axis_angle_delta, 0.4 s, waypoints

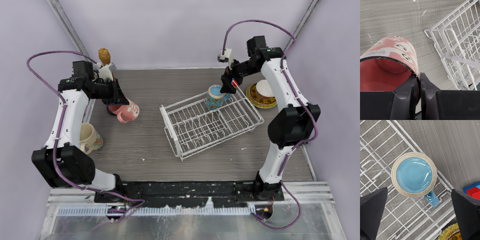R 438 -172 223, 28 67 -68, 94 -33 7, 89. L 338 259 229, 49 -47 -73, -16 -87 46, 6. Camera -113 16 856, 49 2 -87, -1 -100 -2

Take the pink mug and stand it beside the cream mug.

right position: -0.5 -1.3 -3.7; rotation: -0.64 0.74 0.21 9.0; gripper: 8.9
left position: -5.5 2.9 -4.3; rotation: 0.87 -0.11 -0.47 17.1; gripper: 0.0
